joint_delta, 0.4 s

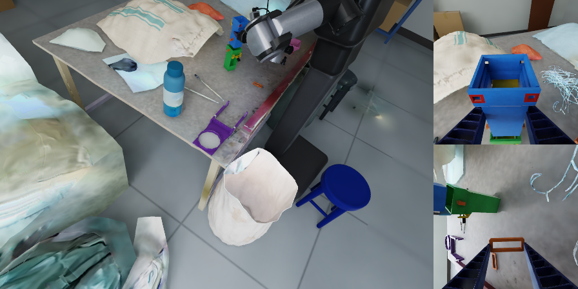R joints -25 -42 46 -112 -53 45 -42, 315 6 104, 30 66 -69, 12 -74 -66, 53. L joints -33 71 -83 -134 -49 66 -19, 384 163 228, 93 -26 -26, -27 -96 1, 51. Camera -246 1158 868, 29 -51 -81, -72 -67 17

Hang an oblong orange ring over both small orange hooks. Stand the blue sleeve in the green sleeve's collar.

R533525485564364355422459 L500500500500500501501459
